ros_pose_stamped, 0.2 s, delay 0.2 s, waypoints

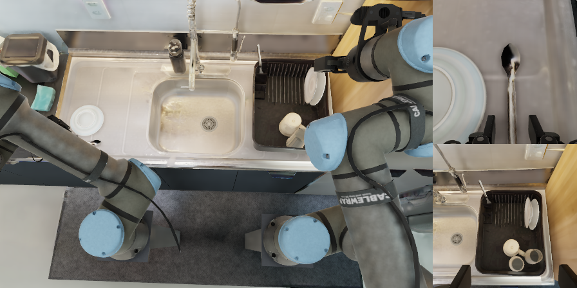R 380 -315 598, 46 1 -89, 0 -100 -1, 88. L 373 577 25, 1 -49 -87, -100 -3 0, 37. Camera -13 -42 1204, 31 2 -95, 3 -100 -1
right_pose: {position: {x: 0.3800, y: -0.3145, z: 0.5978}, orientation: {x: -0.972, y: 0.003, z: -0.236, w: 0.006}}
right_gripper: {position: 0.0876}
left_pose: {position: {x: 0.3729, y: 0.5772, z: 0.0251}, orientation: {x: 0.693, y: -0.675, z: 0.183, w: 0.177}}
left_gripper: {position: 0.0373}

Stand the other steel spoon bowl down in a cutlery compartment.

left_pose: {position: {x: 0.3722, y: 0.5738, z: 0.0192}, orientation: {x: 0.691, y: -0.672, z: 0.192, w: 0.187}}
left_gripper: {position: 0.0379}
